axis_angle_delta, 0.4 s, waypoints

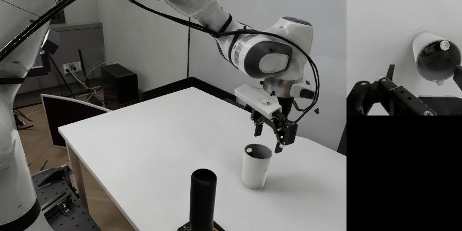R 631 -183 181, 1 6 -100, 26 97 6, 80. Camera -14 -527 630, 57 68 -47, 77 -64 0

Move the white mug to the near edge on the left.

position: 0.7 -0.1 -0.5; rotation: 0.94 -0.21 0.26 0.4; gripper: 8.0
